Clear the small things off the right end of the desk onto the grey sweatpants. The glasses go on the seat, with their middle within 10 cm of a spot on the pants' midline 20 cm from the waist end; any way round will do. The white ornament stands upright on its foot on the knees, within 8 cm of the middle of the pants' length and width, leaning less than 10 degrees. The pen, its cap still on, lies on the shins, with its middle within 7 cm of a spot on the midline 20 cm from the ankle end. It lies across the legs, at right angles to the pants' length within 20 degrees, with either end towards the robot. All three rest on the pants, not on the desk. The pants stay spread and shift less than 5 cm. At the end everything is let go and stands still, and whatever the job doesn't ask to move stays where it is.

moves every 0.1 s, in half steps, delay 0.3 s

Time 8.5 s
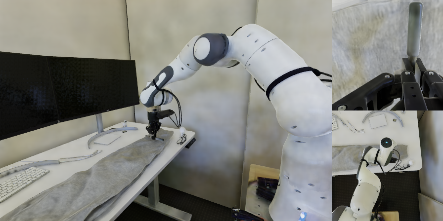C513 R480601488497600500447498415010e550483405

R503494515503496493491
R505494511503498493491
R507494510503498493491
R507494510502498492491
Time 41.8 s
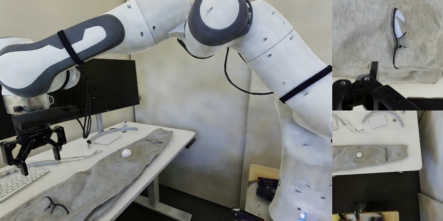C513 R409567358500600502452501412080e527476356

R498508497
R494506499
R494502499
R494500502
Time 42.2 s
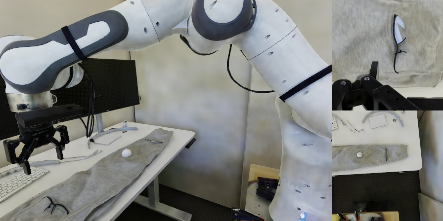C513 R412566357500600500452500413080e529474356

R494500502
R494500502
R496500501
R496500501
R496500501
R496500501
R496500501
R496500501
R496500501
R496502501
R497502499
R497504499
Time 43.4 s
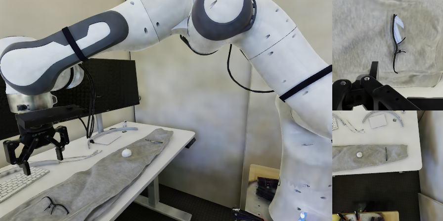C513 R411567357500600500452500413080e529474356

R500504500
hold
hold
hold
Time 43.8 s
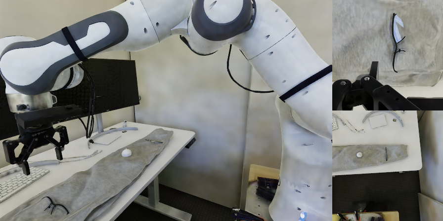C513 R411567357499600500451500413080e529474356

hold
hold
hold
hold
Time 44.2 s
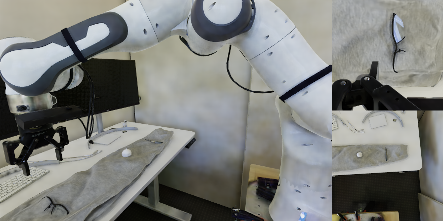C513 R411567357500600500451500413080e529474356

hold
hold
hold
hold
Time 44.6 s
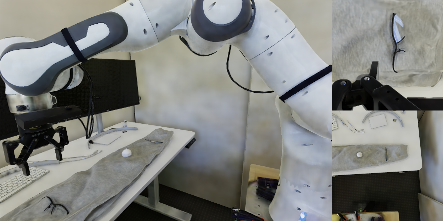C513 R411567357500600500451500413080e529474356

hold
hold
hold
hold
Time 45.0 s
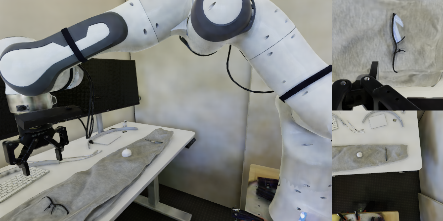C513 R411567357500600500451500413080e529474356

done
